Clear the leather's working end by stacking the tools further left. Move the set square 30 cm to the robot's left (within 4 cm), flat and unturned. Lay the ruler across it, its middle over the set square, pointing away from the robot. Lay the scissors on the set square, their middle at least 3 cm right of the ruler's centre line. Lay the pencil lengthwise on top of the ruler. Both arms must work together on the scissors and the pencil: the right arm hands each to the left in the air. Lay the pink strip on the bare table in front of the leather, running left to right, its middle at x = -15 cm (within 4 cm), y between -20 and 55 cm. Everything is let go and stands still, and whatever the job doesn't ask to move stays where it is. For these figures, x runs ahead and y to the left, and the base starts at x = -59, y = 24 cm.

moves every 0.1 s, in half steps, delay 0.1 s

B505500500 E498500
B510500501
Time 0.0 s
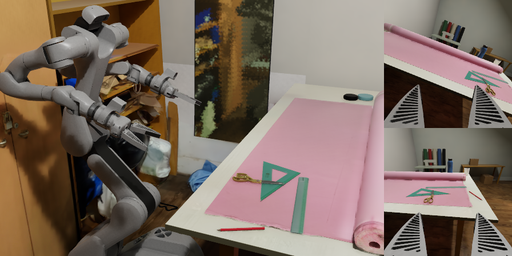C519 R467655651589538474472498404119e319612719 L507653769589535469481467408119e349613808 E500539

B515500502
B518499502
B520499503
B521499503
B521499503
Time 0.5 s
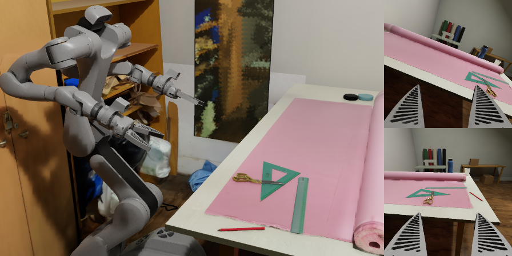C519 R471655650589538474473498404119e323612717 L511653768589535470481467407119e352613807 E500539

B521499503
B521499504
B521499504
B521499504
B521499503
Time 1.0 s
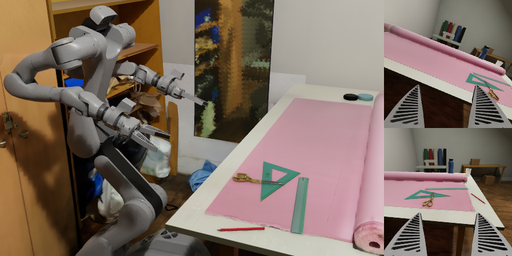C519 R477655648589538475473498404119e328613714 L516653767589535470482467407119e357613804 E500539

B521499503
B521498503
B521498503
B521498503
B521498504
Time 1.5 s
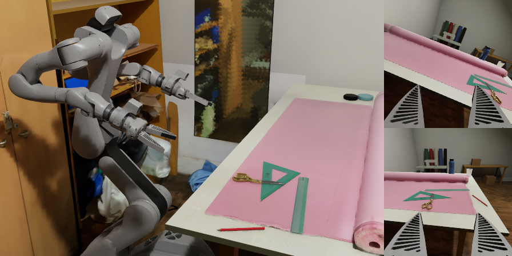C519 R483655646589538475474498403119e334613712 L521653765589535471483467407119e363613802 E500539

B522498504
B522498503
B522498503
B521498503
B521498504
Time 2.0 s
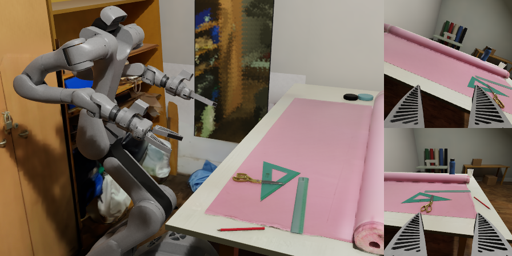C519 R490655644590538476475498403119e340613709 L527653764590535472484467407119e368613799 E500539

B521498504
B521498503
B521498503
B521498503
B521498503
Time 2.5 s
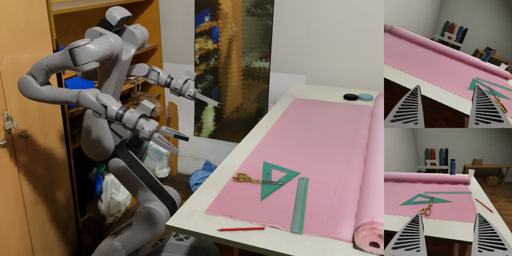C519 R496655643590538477476498403119e346613706 L532653762590535473484467407119e373613796 E500539

B521499504
B521499504
B521499504
B521499503
B521499503
